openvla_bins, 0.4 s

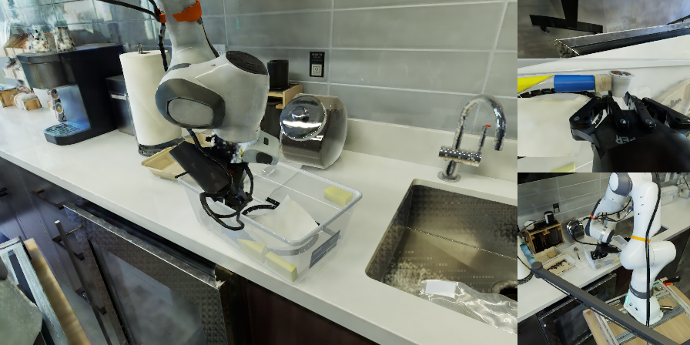R -80 80 714, -18 74 65, -66 -58 48, 31. Camera 419, -6 -89 -45

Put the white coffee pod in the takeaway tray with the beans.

126 118 125 128 128 128 1
